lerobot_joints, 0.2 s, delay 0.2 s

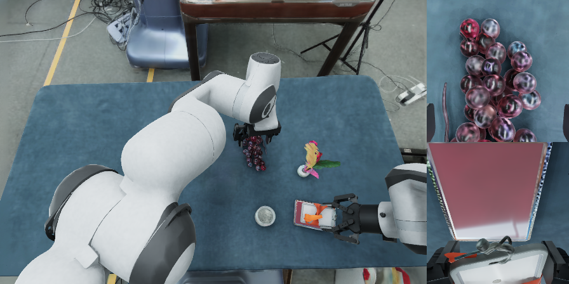R joints -4 11 -33 -150 53 124 -26, 325 -363 69, 12 63 -77, -98 18 0, 55. L joints -27 51 -7 -73 -5 112 96, 567 -156 74, -27 -4 -96, -15 99 0, 85. Camera 226 -27 851, 40 1 -91, 2 -100 -1
{"right_j1.pos": -3.7, "right_j2.pos": 11.1, "right_j3.pos": -32.6, "right_j4.pos": -150.1, "right_j5.pos": 52.6, "right_j6.pos": 124.3, "right_j7.pos": -25.6, "right_grip.pos": 65, "left_j1.pos": -27.4, "left_j2.pos": 51.1, "left_j3.pos": -7.4, "left_j4.pos": -73.1, "left_j5.pos": -4.8, "left_j6.pos": 112.2, "left_j7.pos": 96.0, "left_grip.pos": 100}

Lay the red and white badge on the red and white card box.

{"right_j1.pos": -5.0, "right_j2.pos": 19.3, "right_j3.pos": -31.1, "right_j4.pos": -146.2, "right_j5.pos": 57.6, "right_j6.pos": 123.2, "right_j7.pos": -30.7, "right_grip.pos": 44, "left_j1.pos": -27.4, "left_j2.pos": 51.7, "left_j3.pos": -7.3, "left_j4.pos": -72.2, "left_j5.pos": -4.6, "left_j6.pos": 111.7, "left_j7.pos": 96.0, "left_grip.pos": 100}
